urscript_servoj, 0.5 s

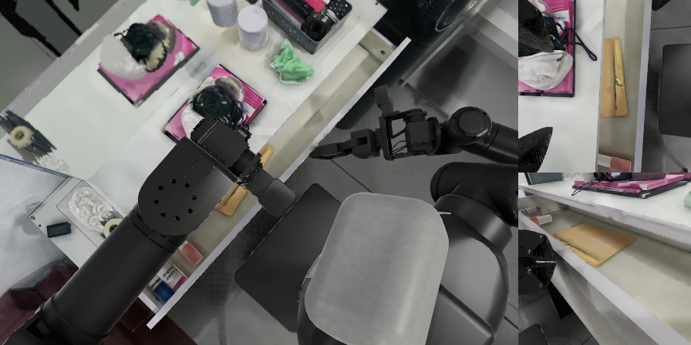R joints 65 -37 -32 -143 -127 31 -21, 246 -197 -47, 57 58 -59, -42 -41 -81, 0. L joints 69 151 85 -116 4 1 -87, 377 -4 128, 17 1 -98, -4 100 0, 92. Camera 227 43 792, 11 -13 -99, -75 -66 0
servoj([1.1296, -0.6495, -0.5610, -2.4908, -2.2141, 0.5426, -0.3701]) # right
rq_move(255) # right
servoj([1.1961, 2.6427, 1.4808, -2.0235, 0.0647, 0.0133, -1.5229]) # left
rq_move(0) # left

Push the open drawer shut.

servoj([1.0068, -0.7334, -0.4978, -2.4456, -2.2698, 0.4812, -0.4270]) # right
